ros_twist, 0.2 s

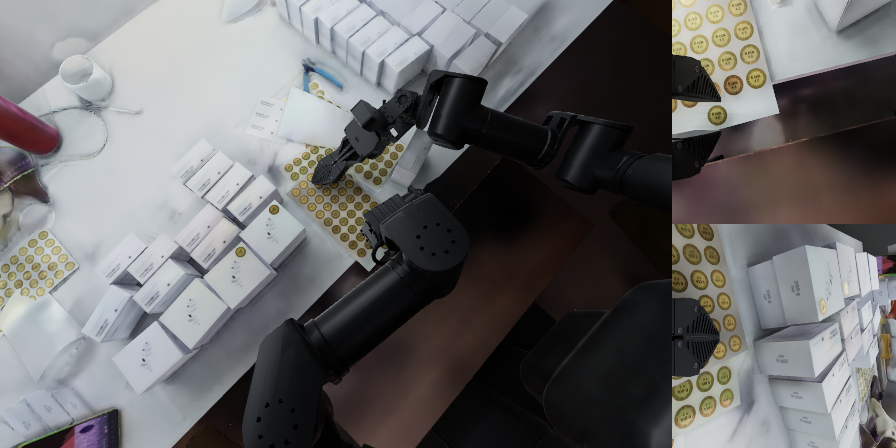R 556 50 23, 18 83 -53, 97 -25 -6, 0. L 343 50 35, 0 1 -100, -97 23 0, 27. Camera 341 207 763, 15 -15 -98, -70 -71 0

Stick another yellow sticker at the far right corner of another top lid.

right_twist: {linear: {x: 0.000, y: 0.000, z: 0.000}, angular: {x: 0.00, y: 0.00, z: 0.00}}
right_gripper: {position: 0.000}
left_twist: {linear: {x: -0.005, y: 0.004, z: -0.009}, angular: {x: 0.00, y: 0.00, z: 0.00}}
left_gripper: {position: 0.027}
